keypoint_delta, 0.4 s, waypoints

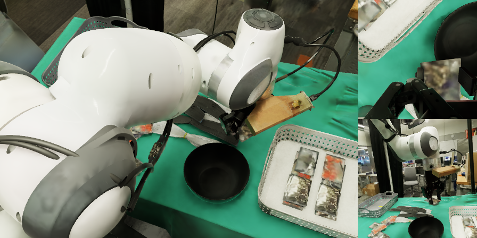R 163 783 492, 7 100 -3, -89 5 -45, 48. Camera 961, 0 83 56, 100 0 0

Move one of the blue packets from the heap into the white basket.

R609520485485502461505500543
